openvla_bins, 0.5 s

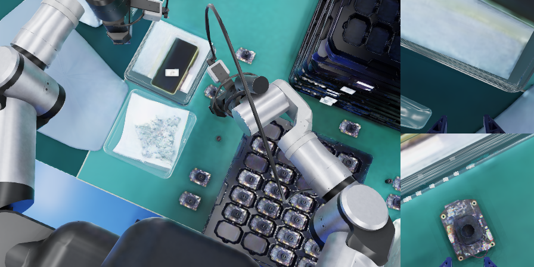R 59 -108 985, -31 -23 92, 80 -59 12, 25. L -190 -259 945, 10 19 98, 1 98 -19, 30. Camera 1002, 0 -19 -98

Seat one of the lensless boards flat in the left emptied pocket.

118 121 155 128 129 129 55 128 128 128 128 128 128 75
